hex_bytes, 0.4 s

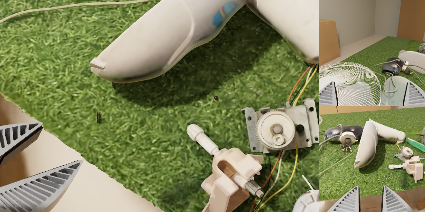R -103 718 224, 53 64 55, 72 0 -69, 40. L -323 602 643, 94 34 1, 1 -1 -100, 119. Camera 796, -1 94 35, 100 1 0

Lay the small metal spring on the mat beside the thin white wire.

done
